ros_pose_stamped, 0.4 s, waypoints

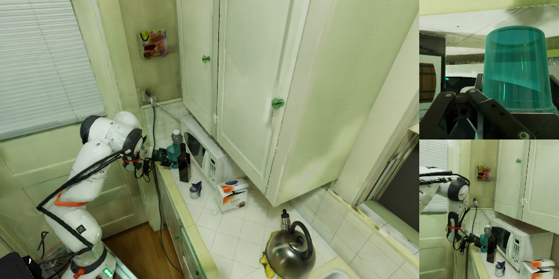R 643 171 64, 73 -51 -46, 59 81 3, 73. Camera -77 -654 1006, 64 49 -59, 61 -79 1
pose: {position: {x: 0.6431, y: 0.1711, z: 0.0643}, orientation: {x: 0.269, y: 0.811, z: -0.149, w: 0.498}}
gripper: {position: 0.0735}

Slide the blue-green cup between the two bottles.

pose: {position: {x: 0.6539, y: 0.1559, z: 0.0617}, orientation: {x: 0.262, y: 0.819, z: -0.152, w: 0.487}}
gripper: {position: 0.0339}
